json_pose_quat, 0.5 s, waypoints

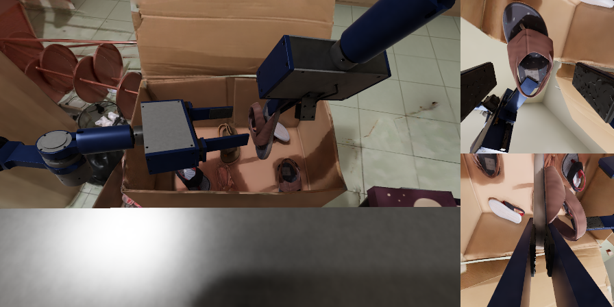R 394 -89 285, 28 28 -92, -18 95 24, 7. L 372 -7 257, 26 -94 -21, 91 31 -27, 84. Base. Head 0 63. Camera 119 0 628, 45 0 -89, 0 -100 0
{"right": {"position": [0.394, -0.089, 0.285], "rotation": [0.155, -0.071, 0.976, 0.135], "gripper": 0.007}, "left": {"position": [0.372, -0.007, 0.257], "rotation": [0.442, 0.379, 0.679, -0.447], "gripper": 0.084}, "base": [0.000, 0.000, 0.000], "head": [-0.001, 1.098]}

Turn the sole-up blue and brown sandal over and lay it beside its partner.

{"right": {"position": [0.396, -0.081, 0.288], "rotation": [0.174, -0.115, 0.970, 0.128], "gripper": 0.000}, "left": {"rotation": [0.442, 0.379, 0.679, -0.448]}, "head": [-0.001, 1.096]}
